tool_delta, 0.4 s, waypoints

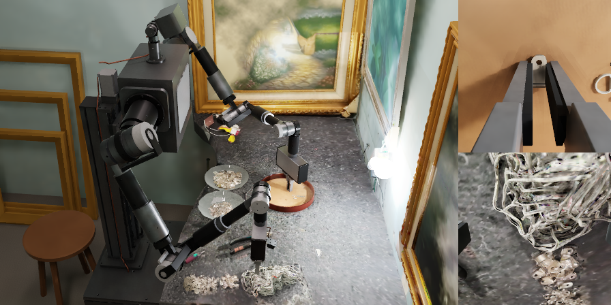R 94 1203 1141, -1 100 0, -10 0 -99, 82. L 247 1272 1604, 0 100 0, 50 0 -86, 7. Camera 1287, 0 56 83, 100 0 0

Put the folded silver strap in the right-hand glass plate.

R500500500 L482498447499500500493
